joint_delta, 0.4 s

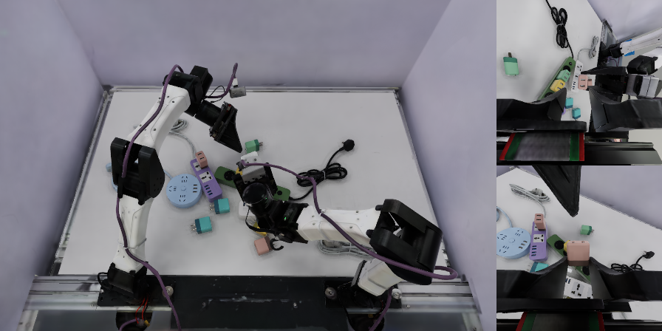R joints 61 89 44 21 44 5, 291 -9 138, 93 25 -28, 31 -93 20, 41. L joints -19 132 129 -82 63 33, 363 32 190, -24 -85 -46, -72 -16 68, 52. Camera -162 -4 934, 52 1 -85, 1 -100 -1

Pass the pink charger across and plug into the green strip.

R504506489535513488459 L479495466509529520499
